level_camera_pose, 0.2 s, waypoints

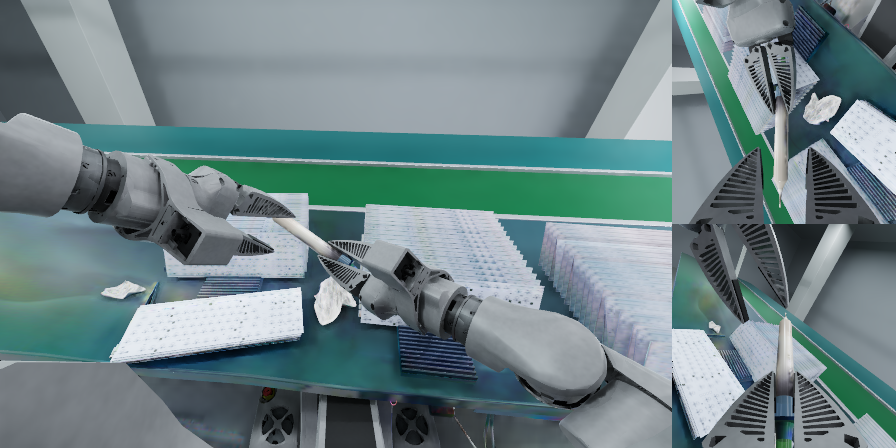R -10 340 374, -65 25 72, 58 -45 68, 24. L -100 275 360, 46 66 59, -53 74 -41, 59. Base. Camera 568, 0 59 81, 100 0 0
R498585343435525572558455568024 L475569340546566559447574459059 B500500500

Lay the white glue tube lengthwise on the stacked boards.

R497585343435525572558455568000 L476569341546566559447574459060
